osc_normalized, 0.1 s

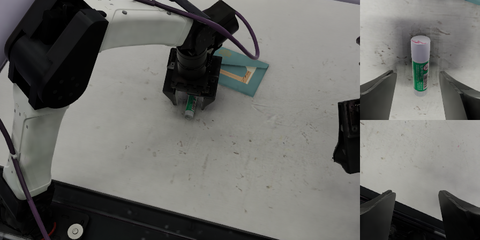R 199 -216 193, 52 25 -82, 44 -90 0, 56. L 336 85 21, 22 2 -97, 8 -100 0, 55. Camera -120 -10 702, 50 13 -86, 26 -97 0

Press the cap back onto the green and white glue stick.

[0.000, 0.000, 0.000, 0.000, 0.000, 0.000, -0.25, -0.011, 0.025, 0.075, 0.007, -0.093, 0.003, -0.19]
